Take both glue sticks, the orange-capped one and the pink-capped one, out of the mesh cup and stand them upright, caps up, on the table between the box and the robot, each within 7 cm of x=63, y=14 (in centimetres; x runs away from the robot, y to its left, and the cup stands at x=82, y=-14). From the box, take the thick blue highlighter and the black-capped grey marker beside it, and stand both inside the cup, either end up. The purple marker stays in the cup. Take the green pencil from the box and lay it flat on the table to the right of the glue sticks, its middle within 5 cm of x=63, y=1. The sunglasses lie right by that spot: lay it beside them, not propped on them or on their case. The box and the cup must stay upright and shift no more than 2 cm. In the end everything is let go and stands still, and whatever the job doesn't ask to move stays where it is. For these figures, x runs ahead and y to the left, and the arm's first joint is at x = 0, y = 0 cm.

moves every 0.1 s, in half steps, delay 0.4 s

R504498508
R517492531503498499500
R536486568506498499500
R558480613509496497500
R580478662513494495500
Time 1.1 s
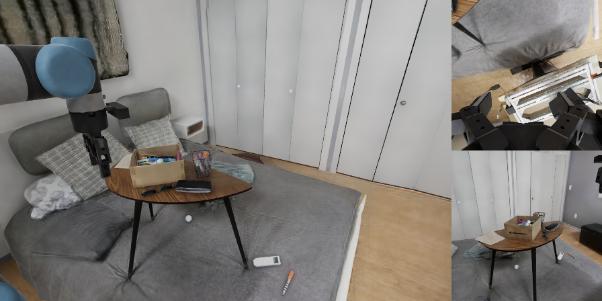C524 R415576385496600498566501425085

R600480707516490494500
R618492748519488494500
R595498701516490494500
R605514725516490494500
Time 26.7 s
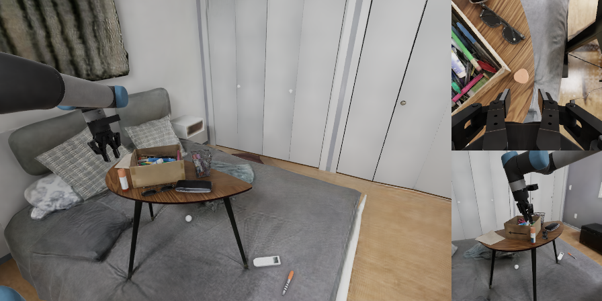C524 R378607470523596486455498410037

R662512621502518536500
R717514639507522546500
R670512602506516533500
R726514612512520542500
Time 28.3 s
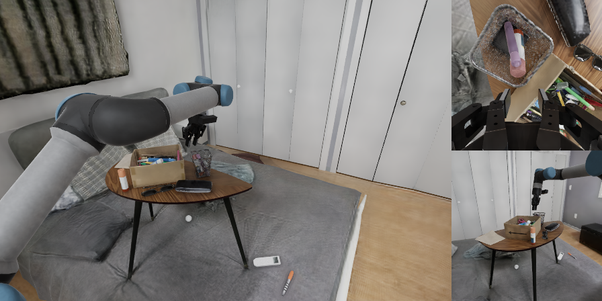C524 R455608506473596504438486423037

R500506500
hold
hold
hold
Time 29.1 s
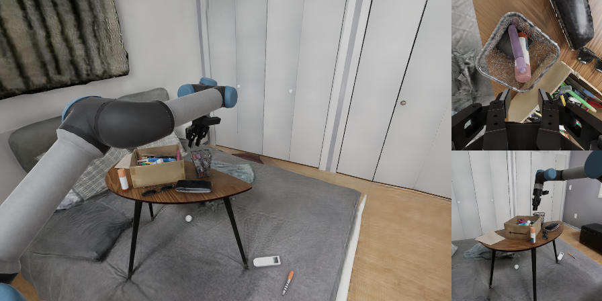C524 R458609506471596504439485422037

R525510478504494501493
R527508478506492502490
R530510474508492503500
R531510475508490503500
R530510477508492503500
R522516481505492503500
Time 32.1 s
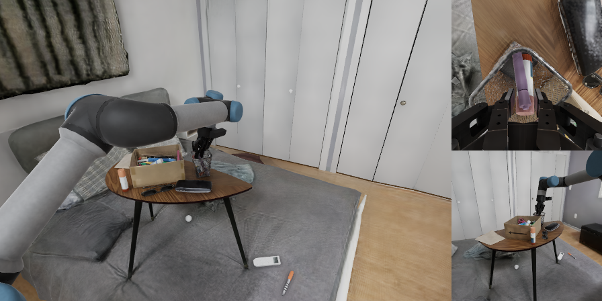C524 R463622501471596503446486417027

R494512501
R494512501
R494512501
R494510501
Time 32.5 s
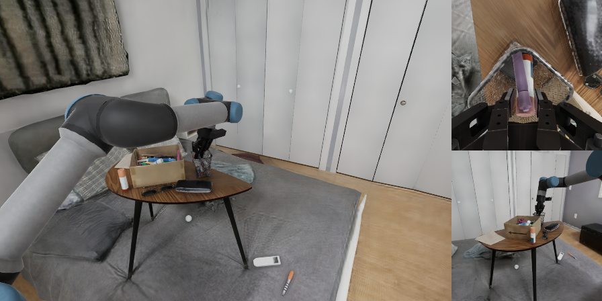C524 R463623501471596503446486417027

R494508501
R494506501
R494504501
R496504502
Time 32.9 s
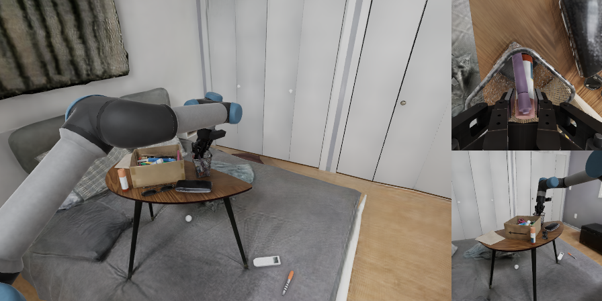C524 R463624501471596502447486417027

R497504501
hold
hold
R500500500500500500473
R500500500499500502473
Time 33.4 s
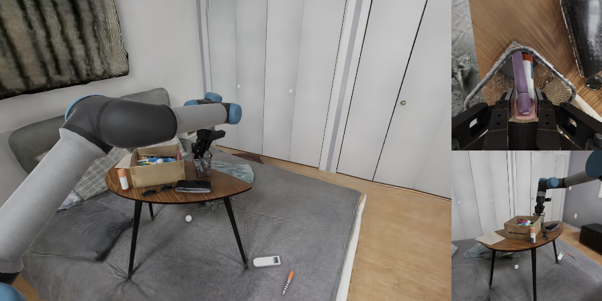C524 R462624501471596502447486416027

R500500500499500502473
hold
R500498500500500500476
R500498500500500500476
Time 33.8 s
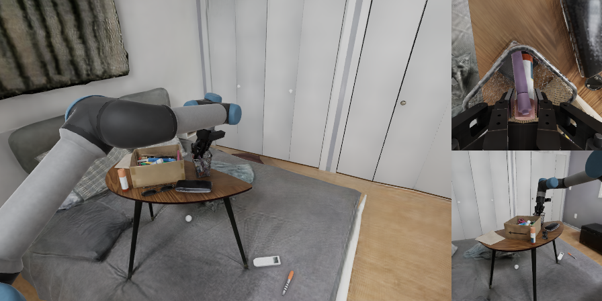C524 R462625501471596502447486416027

R500498500500500500476
hold
hold
hold
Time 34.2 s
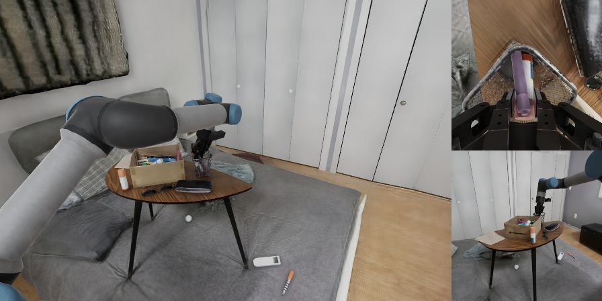C524 R462625501471596501447485416024

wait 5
R503488499
R506476499502500501490
R506470499
R506460499508500506490
R506452499510500510490
R506450499512500511490
R503448499517500514490
R501448498518500517490
R500446500519500518490
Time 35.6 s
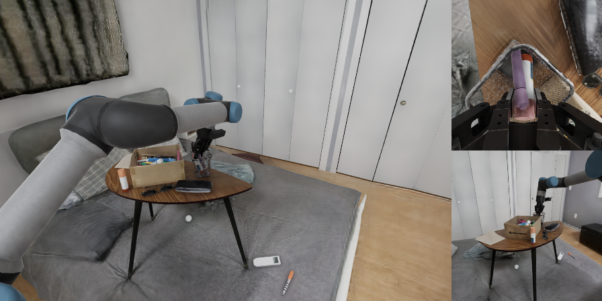C524 R462622501470595502448485416024

R500444500521500519490
R500456500517500514490
R500454500517500514490
R500454500517502514490
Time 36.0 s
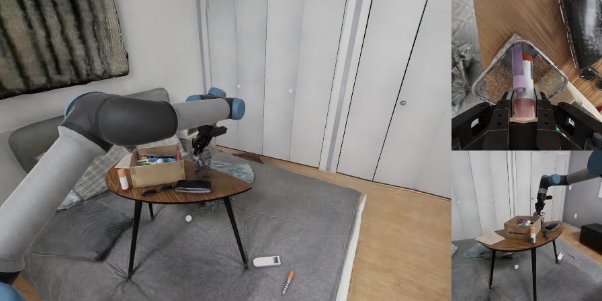C524 R462617502464593508448487415024

R500450500518502517490
R502448501518502517490
R502446501519500518490
R502456501515500513490
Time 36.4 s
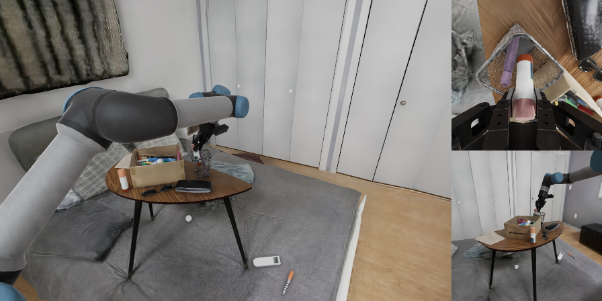C524 R462612502458590515449490414024

R498456499515500513490
R498454496514500512490
R498452496515500513490
R498452496513500513490
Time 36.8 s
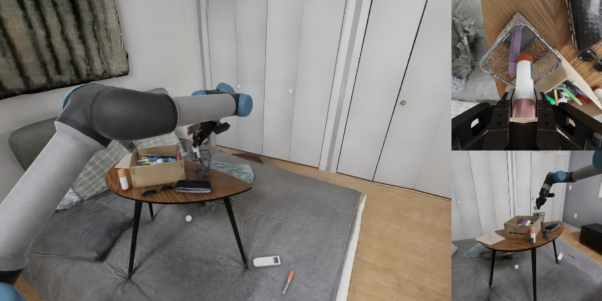C524 R462606502452585521450493414024

R491452492513502513490
R485454487513502513490
R484462484510502510490
R479470478509502508490
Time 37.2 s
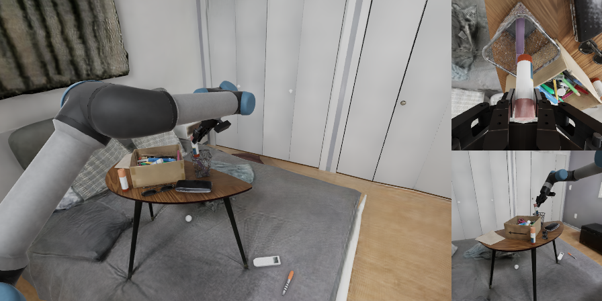C524 R461601503448581526450495413024

R474476475507502505490
R472482471505502503490
R470484470
R468488469
